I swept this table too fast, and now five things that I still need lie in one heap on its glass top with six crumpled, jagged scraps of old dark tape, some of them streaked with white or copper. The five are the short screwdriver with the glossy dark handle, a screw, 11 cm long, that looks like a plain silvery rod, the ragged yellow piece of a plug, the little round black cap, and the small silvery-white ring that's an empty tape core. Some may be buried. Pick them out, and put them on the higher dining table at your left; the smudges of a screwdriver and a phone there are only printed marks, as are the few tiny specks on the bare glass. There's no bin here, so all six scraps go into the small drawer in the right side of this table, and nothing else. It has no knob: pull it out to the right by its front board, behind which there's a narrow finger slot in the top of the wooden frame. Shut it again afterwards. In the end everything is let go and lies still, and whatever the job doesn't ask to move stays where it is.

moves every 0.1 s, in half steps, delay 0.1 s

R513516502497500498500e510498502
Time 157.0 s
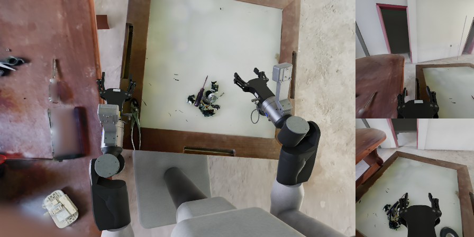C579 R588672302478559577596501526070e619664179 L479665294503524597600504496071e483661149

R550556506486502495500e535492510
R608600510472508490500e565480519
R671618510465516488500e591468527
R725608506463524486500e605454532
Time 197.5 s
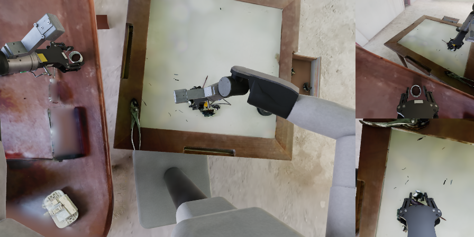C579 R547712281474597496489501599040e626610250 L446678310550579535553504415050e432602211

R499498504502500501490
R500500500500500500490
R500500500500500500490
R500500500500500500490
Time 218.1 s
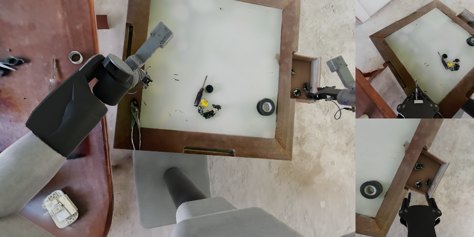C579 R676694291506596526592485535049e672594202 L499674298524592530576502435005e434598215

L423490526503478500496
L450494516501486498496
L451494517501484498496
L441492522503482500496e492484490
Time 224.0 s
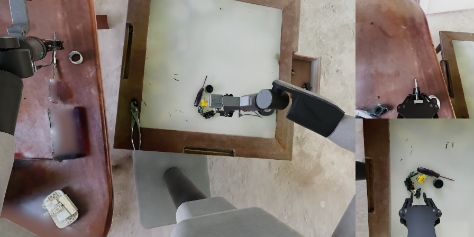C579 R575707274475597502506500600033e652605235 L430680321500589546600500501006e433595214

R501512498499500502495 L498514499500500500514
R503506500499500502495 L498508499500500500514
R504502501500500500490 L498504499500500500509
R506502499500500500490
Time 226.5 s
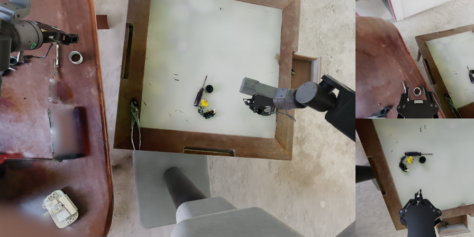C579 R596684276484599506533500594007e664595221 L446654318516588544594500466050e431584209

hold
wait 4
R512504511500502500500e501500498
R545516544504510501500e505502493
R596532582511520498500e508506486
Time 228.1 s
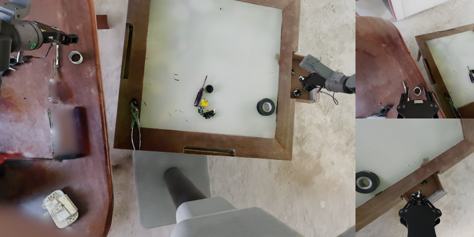C579 R666697304504596529557474578007e668597213 L445654318515589544594500466050e431584209

R511502498
hold
hold
hold
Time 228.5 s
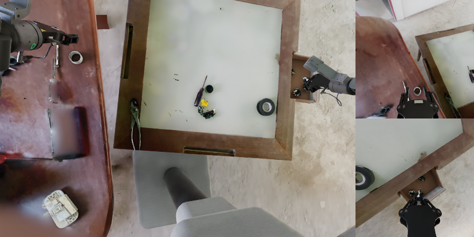C579 R672698304506595529558473577007e668598212 L445654318515589544594500466050e431584210

L510506502499504502500e504502508
L538518512498514506500e514504525
L583538521495526511500e530510548
L625558527494538515500e547518569
L665576523493550517500e563530581
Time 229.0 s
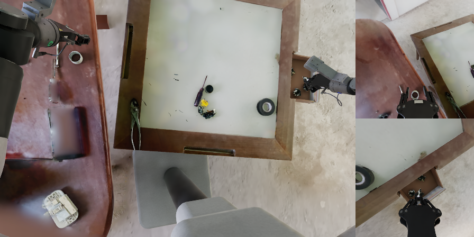C579 R672698304506595529558473577007e668598212 L455659321514591540589506455050e436585216

L698594510490558518500e578542587
L727604490490564515500e596554587
L748610466489566512500e606564579
L754608444490566508500e613572565
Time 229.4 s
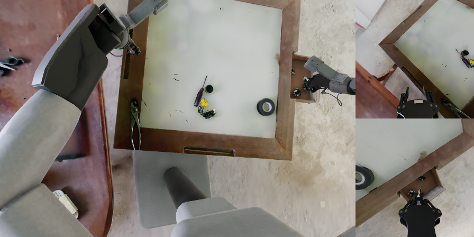C579 R672698304506595529558473577007e668598212 L495678322515595528561514422050e451594232

L754598419490564503500e616574550
L739582404491558499500e612572532
L716564397492554497500e604564519
L676546406493542495500e589554509
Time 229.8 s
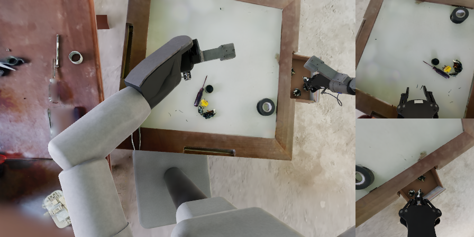C579 R672698304506595529558473577007e668598212 L543696307521597516520511403050e473607241

L636530422495530494500e568540501
L582516450496518495500e540524499
L532506479498508499500e517510500
L507502497
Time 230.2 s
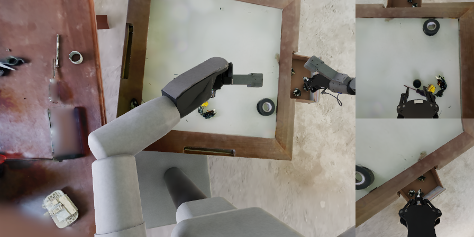C579 R672698304506595529558473577007e668598212 L566701294525596509501509400050e486614242

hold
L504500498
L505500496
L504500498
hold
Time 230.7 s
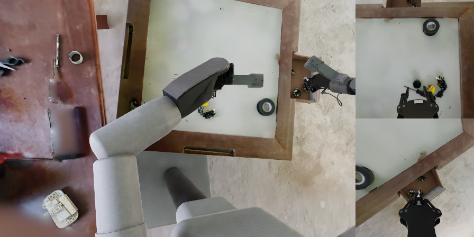C579 R672698304506595529558473577007e668598213 L566702293525596509501509400050e486615242

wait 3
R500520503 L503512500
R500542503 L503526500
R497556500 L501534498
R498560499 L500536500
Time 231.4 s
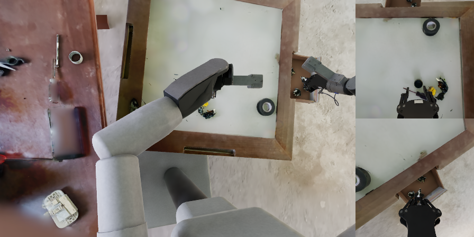C579 R673703305506595530558472576007e667599215 L567705293526596508500509400050e487616242

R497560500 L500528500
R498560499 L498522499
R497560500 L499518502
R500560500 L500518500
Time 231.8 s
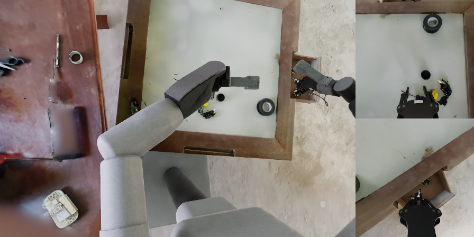C579 R673714305506595530558472576007e664604219 L568710293526596508500508400050e489619241

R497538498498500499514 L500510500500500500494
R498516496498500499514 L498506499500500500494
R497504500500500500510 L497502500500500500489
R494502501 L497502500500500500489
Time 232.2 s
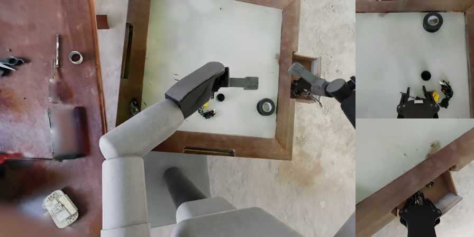C579 R673720305507595529558472576019e662607222 L568711293526596508500508400044e490619241

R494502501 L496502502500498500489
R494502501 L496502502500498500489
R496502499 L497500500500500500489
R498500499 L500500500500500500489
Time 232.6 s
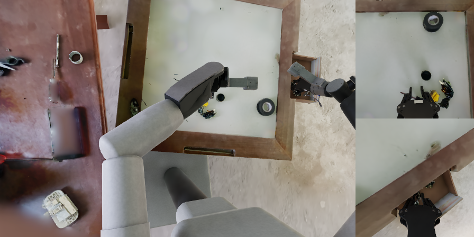C579 R673720305507595530558472576020e662607222 L568711293526596508501508400028e490620241

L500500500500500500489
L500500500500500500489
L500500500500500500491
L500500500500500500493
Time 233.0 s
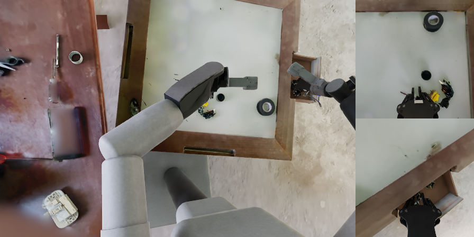C579 R672720305507595529558472576020e662607222 L567711293526596508501508400015e490620241

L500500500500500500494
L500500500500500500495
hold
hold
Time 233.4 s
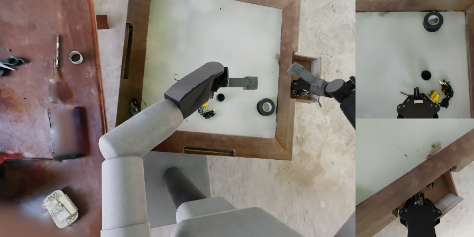C579 R673720305507595529558472576020e662606222 L567711293526596508501508400000e490619241

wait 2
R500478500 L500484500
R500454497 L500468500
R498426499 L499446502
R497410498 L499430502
